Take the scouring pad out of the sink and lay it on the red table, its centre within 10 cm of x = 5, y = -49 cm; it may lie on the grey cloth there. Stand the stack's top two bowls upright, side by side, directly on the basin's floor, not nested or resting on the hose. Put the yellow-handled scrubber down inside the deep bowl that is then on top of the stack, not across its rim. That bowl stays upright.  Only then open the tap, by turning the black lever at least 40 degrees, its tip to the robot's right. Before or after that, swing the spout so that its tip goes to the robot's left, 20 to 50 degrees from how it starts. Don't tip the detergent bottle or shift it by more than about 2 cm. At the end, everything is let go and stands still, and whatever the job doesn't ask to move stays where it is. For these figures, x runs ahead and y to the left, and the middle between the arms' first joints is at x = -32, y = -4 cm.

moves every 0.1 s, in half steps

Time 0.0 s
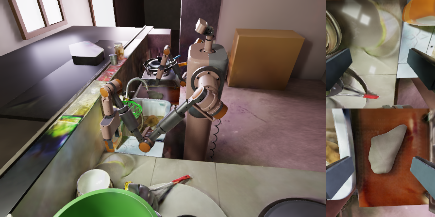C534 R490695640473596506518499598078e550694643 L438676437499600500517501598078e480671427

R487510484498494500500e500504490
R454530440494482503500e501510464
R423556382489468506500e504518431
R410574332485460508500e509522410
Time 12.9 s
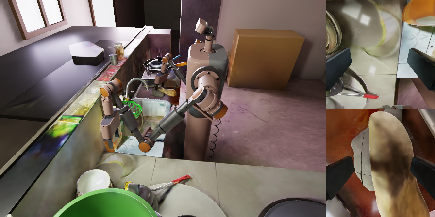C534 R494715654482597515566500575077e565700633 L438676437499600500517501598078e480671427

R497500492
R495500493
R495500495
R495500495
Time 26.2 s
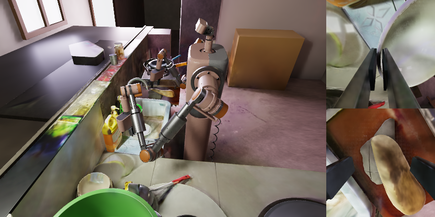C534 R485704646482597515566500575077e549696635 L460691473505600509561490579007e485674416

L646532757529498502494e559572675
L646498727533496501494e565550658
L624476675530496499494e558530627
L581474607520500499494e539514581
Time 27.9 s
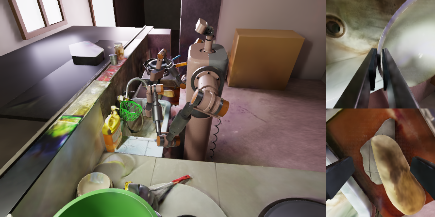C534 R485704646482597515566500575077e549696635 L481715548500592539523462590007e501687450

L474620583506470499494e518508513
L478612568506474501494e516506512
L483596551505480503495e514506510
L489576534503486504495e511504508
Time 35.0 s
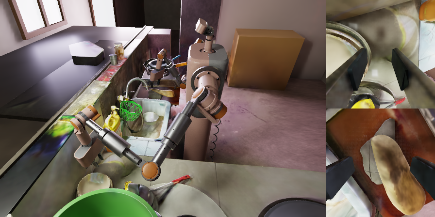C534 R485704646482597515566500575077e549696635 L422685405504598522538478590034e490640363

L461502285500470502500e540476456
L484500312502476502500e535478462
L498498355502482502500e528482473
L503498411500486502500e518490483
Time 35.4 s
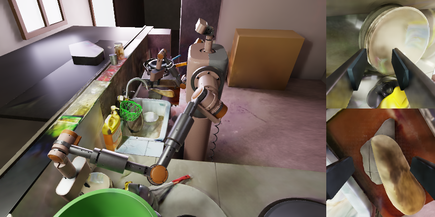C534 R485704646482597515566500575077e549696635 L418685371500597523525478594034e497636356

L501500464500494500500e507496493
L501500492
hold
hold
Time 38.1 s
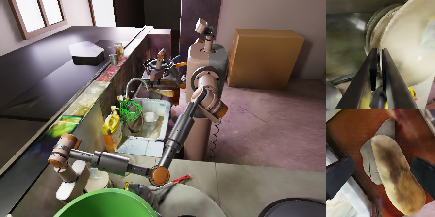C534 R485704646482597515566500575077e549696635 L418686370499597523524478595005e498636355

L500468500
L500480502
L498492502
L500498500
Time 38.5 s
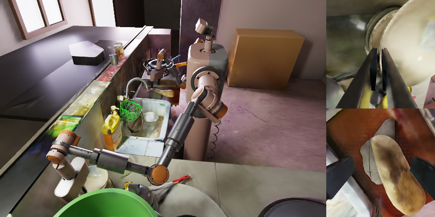C534 R485704646482597515566500575077e549696635 L418683370499597523524478595005e497635355

hold
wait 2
L498492514e498498500
L497472549500504502496e496492501
L502448595499512506496e492482499
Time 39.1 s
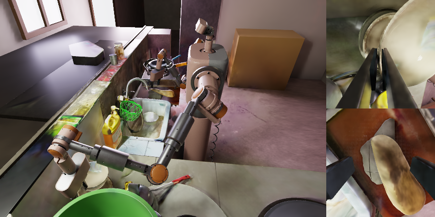C534 R485704646482597515566500575077e549696635 L418679377498597523525478594005e496633355

L520432632499520508496e491476497
L546428653497524507496e490472498
L572434655496524503496e488468500
L592446642496526501496e490468500
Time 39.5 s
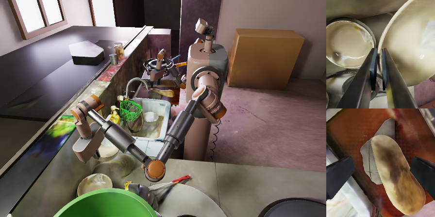C534 R485704646482597515566500575077e549696635 L429666407499598522538480590005e494628355

L601462616494524499496e492472499
L589476581494520499496e494478499
L560488548496514501496e498486498
L525494518e500494498
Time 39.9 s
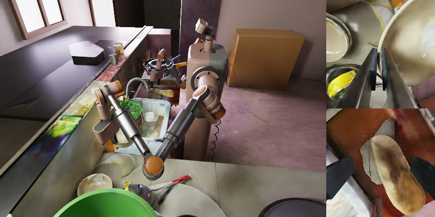C534 R485704646482597515566500575077e549696635 L444661422502598518549483586005e493625355

L505498503
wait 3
L501508506500500498496e495506505
L504532526497500496496e483524519
L508560555495498493496e468548539
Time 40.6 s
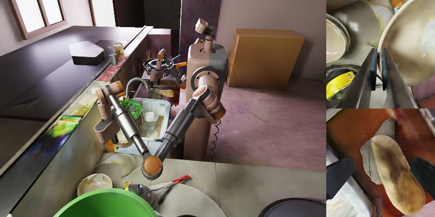C534 R485704646482597515566500575077e549696635 L444665425503599517547484587005e491628358

L517588586493500491496e455572563
L527604613493502493496e450594586
L543610639493504495496e453610606
L561606661497504496496e463618627
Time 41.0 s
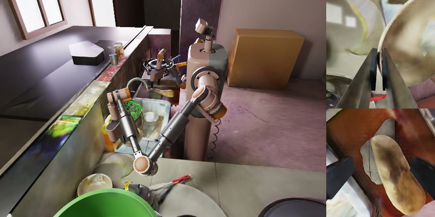C534 R485704646482597515566500575077e549696635 L450685448507599511545487588005e482646376

L576594679e475620641
L592576690506502499496e491616653
L602552693512500502496e510608658
L605524686519498503496e526596656
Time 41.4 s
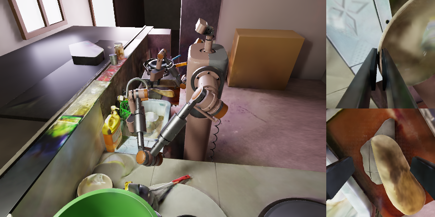C534 R485704646482597515566500575077e549696635 L468699485506599516543483589005e481668405

L605502674521496503496e534580646
L598484653523494503496e539560634
L584474625520496501496e539544611
L564472591516496500496e533530584
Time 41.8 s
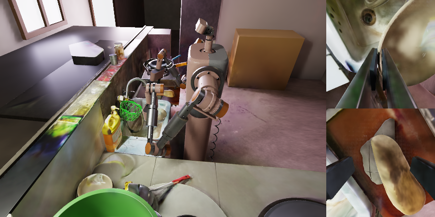C534 R485704646482597515566500575077e549696635 L486697513504596529539472588005e488680429

L539480555512496500496e522516549
L516490524e509506519
L505498507
hold
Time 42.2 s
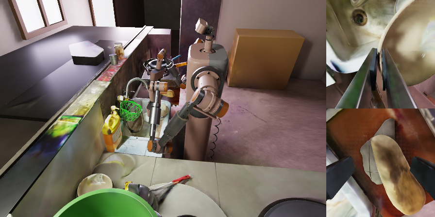C534 R485704646482597515566500575077e549696635 L489695518503594533538468587005e490682434

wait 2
L497508505500496498496e505504503
L487530518499482496496e521516507
L477562532497464494496e543532514
L469592537495450495496e562542519
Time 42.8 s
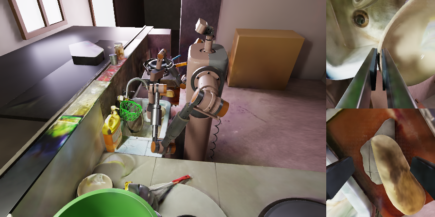C534 R485704646482597515566500575077e549696635 L485703522499594533520468593005e496686436

L471614535493444497496e576548521
L476624526490444500496e585548524
L486622516488450502496e585542524
L495608509490460503496e578534520
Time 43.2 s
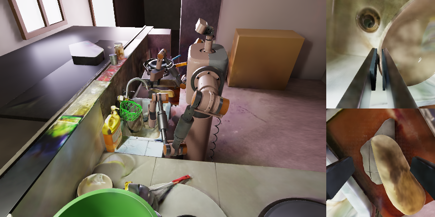C534 R485704646482597515566500575077e549696635 L479727527487596524483474595005e511694441

L503586504492470503496e563524515
L504554499494482503496e540514510
L504522499496494503496e517506506
L502504502
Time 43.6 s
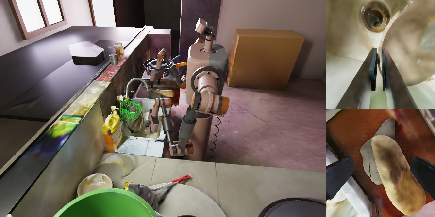C534 R485704646482597515566500575077e549696635 L480737527483597519473477594005e519697442

hold
hold
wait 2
L500512500
L500524500
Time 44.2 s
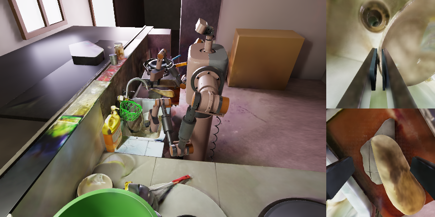C534 R485704646482597515566500575077e549696635 L480738527483597519473477594005e519698442

L500530498502500498496
L500530498e528510500
L500524498e531510507
L502520500
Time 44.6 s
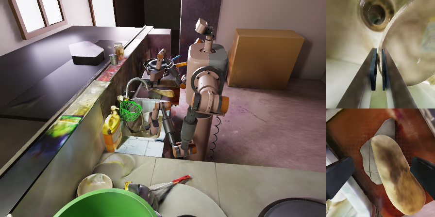C534 R485704646482597515566500575077e549696635 L480743527484597519473477594005e523699442

L502520502
L500512500500500500522
L500504498500500500522
L500502498500500500510
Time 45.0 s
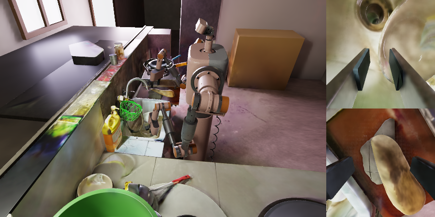C534 R485704646482597515566500575077e549696635 L480744528484597520473476593026e524699442

hold
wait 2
L502490498500500500508
L503478495500500500508
L505472495e512502512
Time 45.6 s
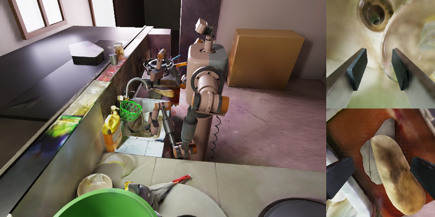C534 R485704646482597515566500575077e549696635 L480742527484597520473476593034e524699442

L505474495e512502512
L504474499500498500540
L502472500500500500540
L502470500500500500525
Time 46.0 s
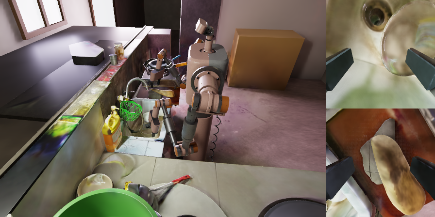C534 R485704646482597515566500575077e549696635 L481737526484597519473477593075e525699444

L502470498
L500482500
L500494500
hold
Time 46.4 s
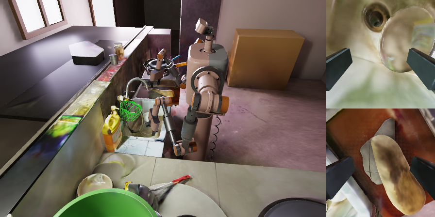C534 R485704646482597515566500575077e549696635 L481734526483597519473477593078e524699445

hold
L499492494500502500500e496498501
L493470479495506497500e484494500
L485442456493510495500e468488503
L478418437491514495500e458484500
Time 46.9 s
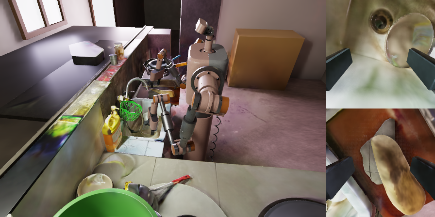C534 R485704646482597515566500575077e549696635 L480726519487598516478481596078e520697445

L482402424491518495500e450480502
L485396415491522497500e448478502
L491400414491524497500e450476502
L494412420492522499500e454478501
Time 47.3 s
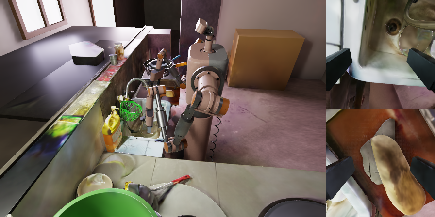C534 R485704646482597515566500575077e549696635 L478706502492599511493488599078e511693446

L496430436494520501500e464482501
L498458458496512501500e478488501
L498482484e492496499
L500496498
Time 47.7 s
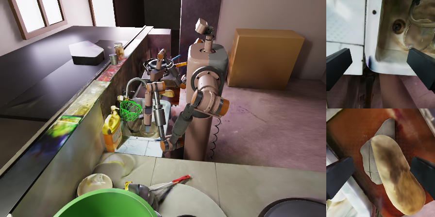C534 R485704646482597515566500575077e549696635 L478699495493599509501491600078e506691446

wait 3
L493498495500498502500e499500496
L475496480498490502500e495498493
L451494457497480505500e490498487
L429488430497470507500e487496480
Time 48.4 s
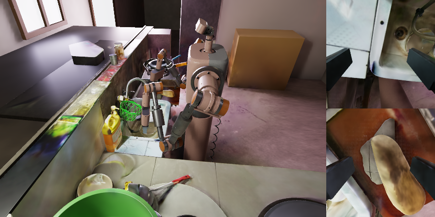C534 R485704646482597515566500575077e549696635 L471698489489599507492492599078e505690444

L415484406495462509500e482494474
L407478381493454509500e477490469
L408472358493446509500e475488467
L415468339493440509500e474486463
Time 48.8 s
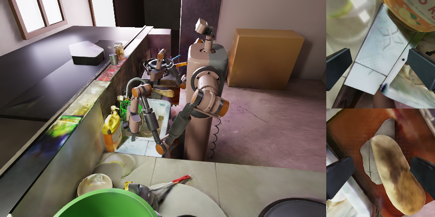C534 R485704646482597515566500575077e549696635 L452693464482598498459494591078e500688438

L431464324493436509500e474486461
L451462313493434507500e474484461
L475462312495432505500e474482463
L498462314499430504500e476480463
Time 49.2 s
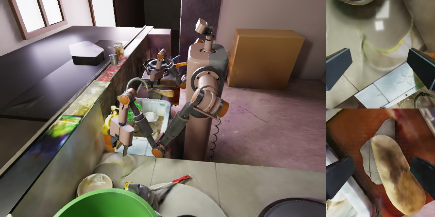C534 R485704646482597515566500575077e549696635 L444685426482597485423495563078e495685431

L518466325500432502500e476480463
L537472343502434502500e479480467
L550476363506438499500e481482470
L559482384508444499500e482482472
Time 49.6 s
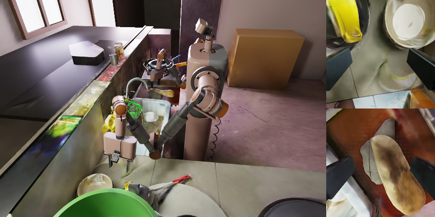C534 R485704646482597515566500575077e549696635 L452680396490598481403494524078e491681424

L561486406508450499500e484484476
L558492426508456499500e487486480
L548496446508464499500e489488483
L537498464508474501500e492490489
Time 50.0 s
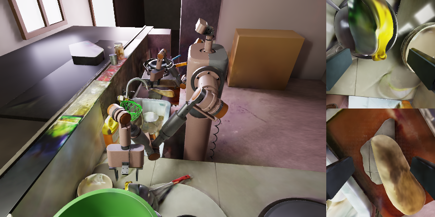C534 R485704646482597515566500575077e549696635 L463679382496599485400495495078e489679421

L521498481504484501500e495494493
L509498493502494500500e497498496
hold
hold
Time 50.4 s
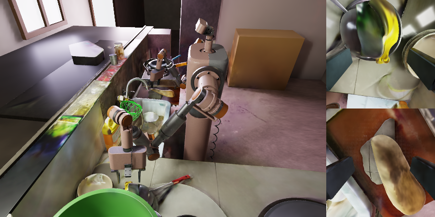C534 R485704646482597515566500575077e549696635 L465679380496599486401495491078e489678420

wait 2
L504512499500504500500
L508522501500510500500
L512528500500512500500
L512528500500512500500e515516532
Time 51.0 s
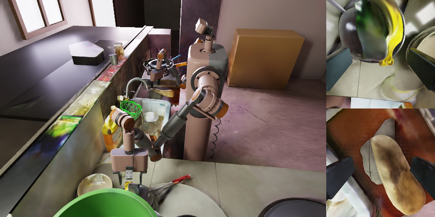C534 R485704646482597515566500575077e549696635 L466683380496599486400495498078e492681421

L508520499500508500500e504506538
L502520502
L500526500
L500528500
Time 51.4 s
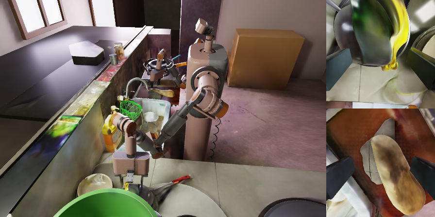C534 R485704646482597515566500575077e549696635 L467687380495599486400495500078e493682427

L500526500e509506531
L500522500e505504532
L500520502
L500510500500500500495
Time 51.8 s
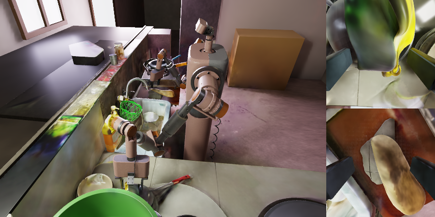C534 R485704646482597515566500575077e549696635 L467691380495599486400495500077e495684431

L500504500500500500495
L500500500500500500490
L500500500500500500490
L500500500500500500490
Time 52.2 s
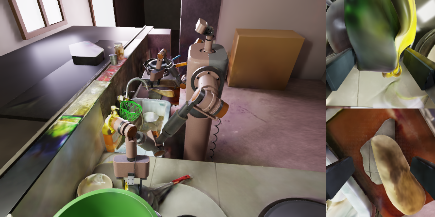C534 R485704646482597515566500575077e549696635 L467691380495599486400495500065e495684431

L500500500500500500490
L500500500500500500490
L500500500500500500490
L500500500500500500490
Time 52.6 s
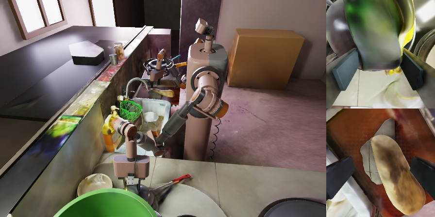C534 R485704646482597515566500575077e549696635 L467691380495599486400495500052e495684431

L500500500500500500490
L500500500500500500490
L500500500500500500490
L500500500500500500495
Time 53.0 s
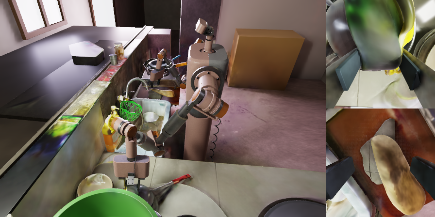C534 R485704646482597515566500575077e549696635 L467691380495599486400495500049e495684431

L500500500500500500495
L500488500500500500495
L500476500500500500505
L500470500
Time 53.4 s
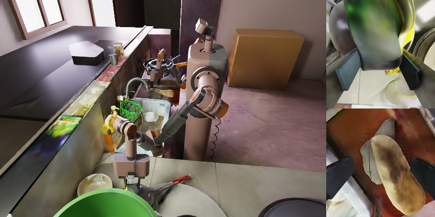C534 R485704646482597515566500575077e549696635 L467689380495599487400495499049e493682430

L500470498
L500470498e471476506
L498472500e470474513
L498484502
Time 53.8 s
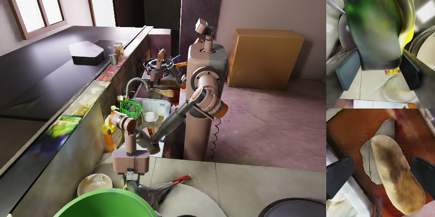C534 R485704646482597515566500575077e549696635 L467683379495599486400495500049e489679430

L498494500
hold
hold
L478500501505498503500e487488506
L419496510522494515500e456454517
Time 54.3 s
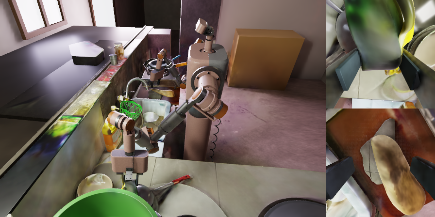C534 R485704646482597515566500575077e549696635 L463683380493599490400493497049e486675431

L353488529543492530500e423414528
L314474553557494540500e412386536
L318460570558498538500e424386534
L374462562543500528500e451416522
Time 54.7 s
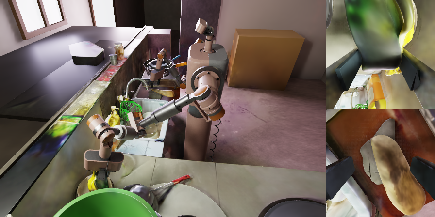C534 R485704646482597515566500575077e549696635 L430677390469592523405471487049e472657436

L446480530520502513500e479462509
L489496508
hold
hold
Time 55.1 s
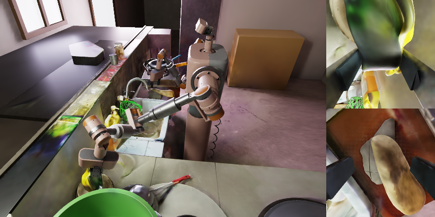C534 R485704646482597515566500575077e549696635 L426676392466590529406469486049e470653438

hold
L502508510
L505514517
L508518523
L507518521
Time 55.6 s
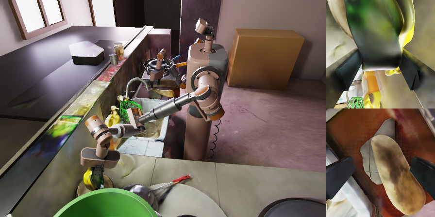C534 R485704646482597515566500575077e549696635 L426678396466589529406469486049e471655440

L504514516e515524508
L504514516e517526506
L505518519
L507518521498500498500
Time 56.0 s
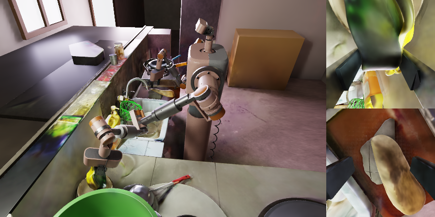C534 R485704646482597515566500575077e549696635 L428682399467590529406469486049e474659443

L508518523
L504512516
L501518508e516524498
L500526502e521530493
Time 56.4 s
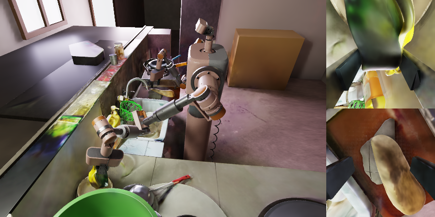C534 R485704646482597515566500575077e549696635 L428685402467590529406470486049e477662445

L502532500
L502530498
L500528500
L500528500
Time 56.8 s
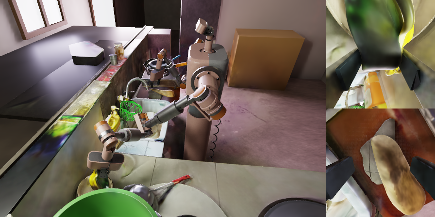C534 R485704646482597515566500575077e549696635 L428691401467590528406469486049e480667445

L500526500e521528491
L500526500e523530488
L502516500500500500522
L502506500500498500522
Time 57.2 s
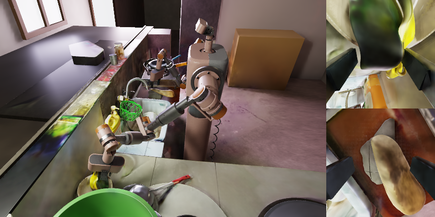C534 R485704646482597515566500575077e549696635 L428695402466590529406469486066e483670444

L502502500500500500508
hold
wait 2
L504488497
L507478495
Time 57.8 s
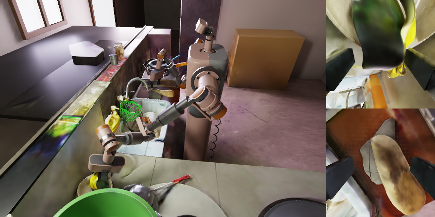C534 R485704646482597515566500575077e549696635 L429694402467590529406470486070e483670444

L507474493
L507472491
L507470491e494500477
L507474493e496502476
